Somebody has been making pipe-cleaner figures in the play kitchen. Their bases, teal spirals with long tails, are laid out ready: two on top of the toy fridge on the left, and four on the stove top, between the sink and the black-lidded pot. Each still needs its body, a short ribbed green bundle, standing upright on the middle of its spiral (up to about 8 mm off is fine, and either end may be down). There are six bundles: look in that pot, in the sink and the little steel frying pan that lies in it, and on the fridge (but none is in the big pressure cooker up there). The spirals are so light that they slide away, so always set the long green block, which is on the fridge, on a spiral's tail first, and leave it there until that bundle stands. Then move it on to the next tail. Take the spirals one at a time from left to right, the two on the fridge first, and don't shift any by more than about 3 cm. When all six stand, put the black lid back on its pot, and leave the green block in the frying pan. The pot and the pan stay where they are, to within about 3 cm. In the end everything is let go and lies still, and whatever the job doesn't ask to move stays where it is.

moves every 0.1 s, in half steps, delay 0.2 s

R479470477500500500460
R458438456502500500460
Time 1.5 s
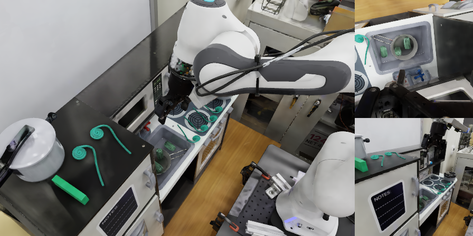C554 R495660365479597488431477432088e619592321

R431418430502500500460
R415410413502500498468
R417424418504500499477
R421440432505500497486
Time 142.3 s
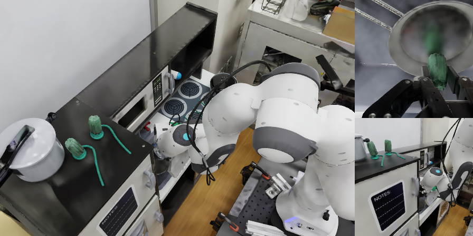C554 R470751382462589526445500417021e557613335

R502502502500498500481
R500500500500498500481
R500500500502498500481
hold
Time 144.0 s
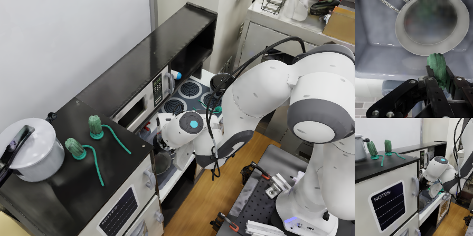C554 R475731382458588522451498413019e576601339

R566462507498492498490
R550476503498492498490
R542482502498492498490
R538482505498492498490
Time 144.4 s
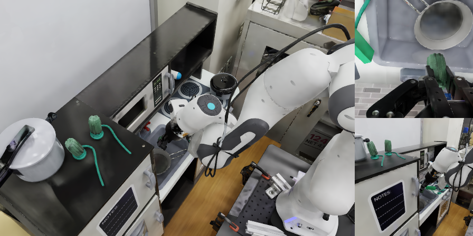C554 R485723384457588519455497411019e590595338

R545478510496492497490
R550476515496490499490
R564476521496486501490
R576476523493484503490
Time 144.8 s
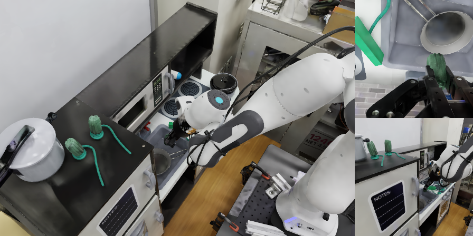C554 R492721386457589517459498409019e594593334

R558480516493486503490
R560484517493486503490
R559488514493486503490
R561492513493486503490
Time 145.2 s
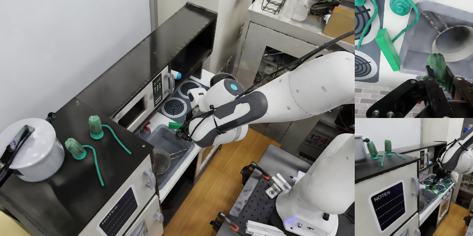C554 R503720392456589513466497406018e600592331

R551492511493488505490
R539500508495490505490
R528506504495492505490
R520510503495494505490
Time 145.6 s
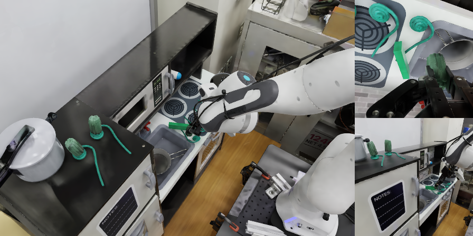C554 R513720395456589508473495404018e605592329

R512512502495494503490
R506508503495496503490
R504508503495496503490
R502508502495498505490
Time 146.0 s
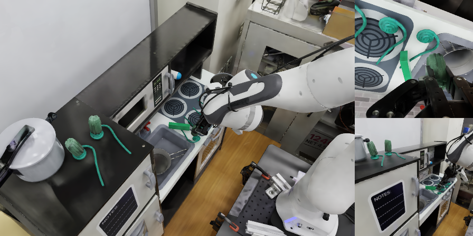C554 R517722396455589506476495403018e606591330

R501510504495498505490
R501510504495498503490
R495508503
R492506503
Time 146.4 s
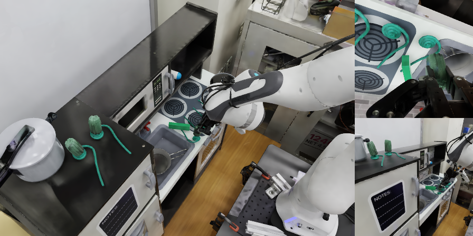C554 R519724396454589505478494403018e607591330

R488504502
R488502502
R488502502
R488502502
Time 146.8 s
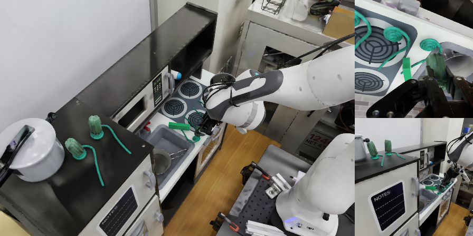C554 R520724396454589504479494402018e607592330

R487500504
R487500506
R489498507
R491500505
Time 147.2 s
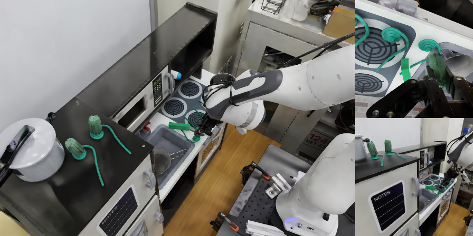C554 R519724396454589503479493403018e606592331

R496500501
hold
hold
hold
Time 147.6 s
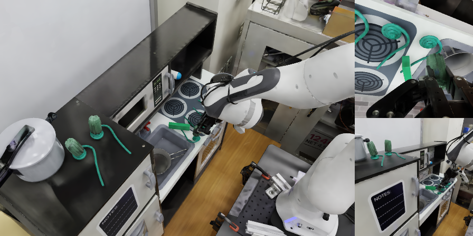C554 R518724396453588503478492403018e605592332

hold
R502504500
R504510501
R504514501
R506518501
R506520503
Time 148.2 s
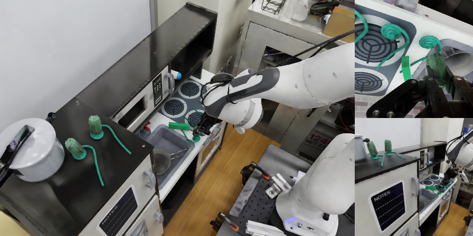C554 R518725396453588503479492403018e605592332

R505518505
R503520507
R501520506
R501518506
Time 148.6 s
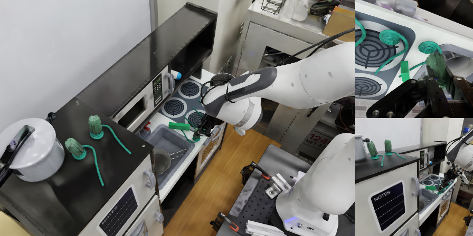C554 R519727396453588502479491403018e603592333

R501516508
R501514508
R503510510
R503506510
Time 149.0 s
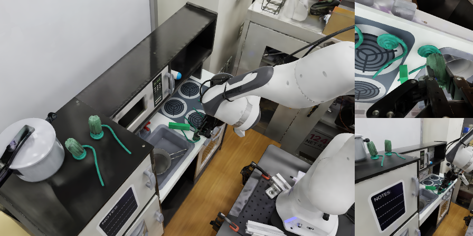C554 R519730395452588501479490403018e602592335

R503504510
R503502510
R505502509
R503504507
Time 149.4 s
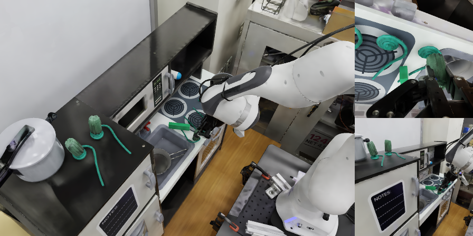C554 R519730396452588502479490403018e601592335

R503502505
R502502502
hold
hold
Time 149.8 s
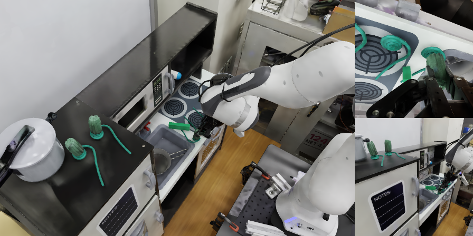C554 R519730397453588503478492403018e600592335

hold
hold
R500500500500500500515
R500500498500500500515
R500500498500500500515
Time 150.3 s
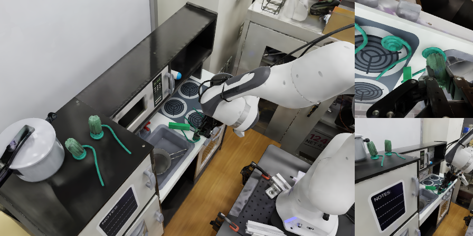C554 R519730397453588503478492403018e600592335

R500500498500500500508
hold
hold
hold
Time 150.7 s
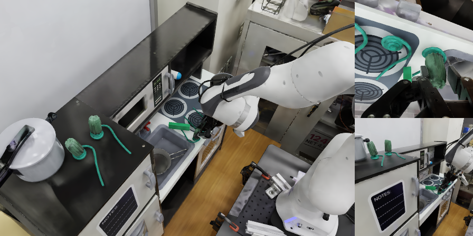C554 R519730397453588503478492403033e600592335

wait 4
R500500500500500500515
R500500500500500500515
R500500500500500500513
hold
hold
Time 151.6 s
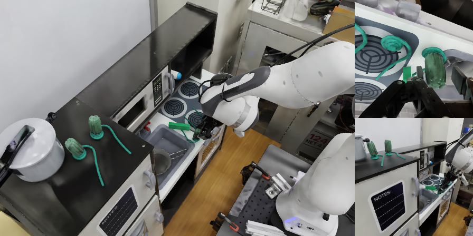C554 R519730397453588503478492403048e600592335

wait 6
R504488501
R506476499
R512454500
R518432499
R501420510501498496500
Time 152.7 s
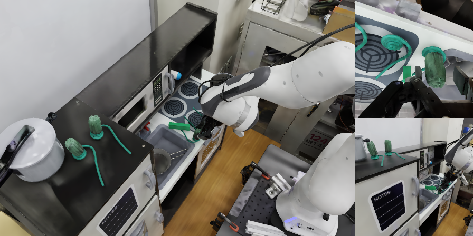C554 R519729397454589504479493402048e602592334

R479418517501496490500
R460450529500494488500
R446480537500496486500
R446508541498496486500
